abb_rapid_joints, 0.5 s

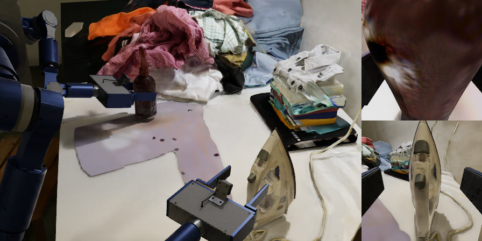R joints -115 86 133 -108 110 64 -85, 447 -398 177, 90 43 0, 43 -90 -6, 86. L joints 27 68 37 -106 21 98 -126, 487 227 96, 96 6 -27, 6 -100 0, 70. Camera -62 -1105 842, 39 77 -51, 89 -45 0
T_ROB_R: MoveAbsJ [-115.5,85.6,132.6,-108.2,109.6,63.8,-85.0], vmax, fine, tool0;
T_ROB_R: g_MoveTo 85.6;
T_ROB_L: MoveAbsJ [27.4,67.8,36.8,-106.4,20.6,98.2,-125.9], vmax, fine, tool0;
T_ROB_L: g_MoveTo 70.3;

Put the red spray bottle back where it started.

T_ROB_L: MoveAbsJ [28.1,68.1,37.4,-104.9,21.1,97.5,-126.9], vmax, fine, tool0;
T_ROB_L: g_MoveTo 59.7;
